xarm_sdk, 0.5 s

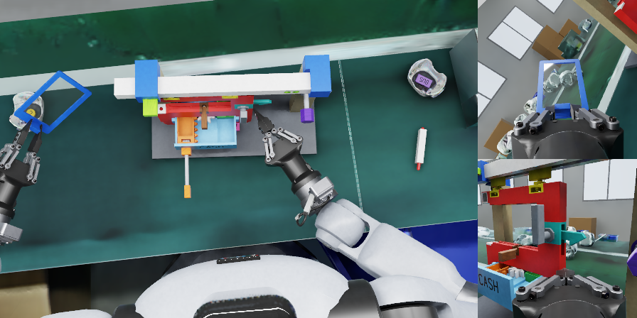R 408 -71 135, 88 46 -8, 46 -89 2, 0. L 419 384 167, 91 -39 -15, -35 -53 -77, 24. Camera 120 -3 1273, 17 -2 -99, -11 -99 0
right.set_servo_cartesian([407.5, -70.7, 134.5, 163.7, -85.0, 43.9])
right.set_gripper_position(0)
left.set_servo_cartesian([418.9, 383.5, 167.0, -100.8, -38.0, -106.7])
left.set_gripper_position(226)

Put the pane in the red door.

right.set_servo_cartesian([407.9, -70.8, 134.4, 163.0, -84.9, 44.6])
left.set_servo_cartesian([423.9, 333.7, 182.9, -92.9, -21.6, -123.6])
left.set_gripper_position(0)
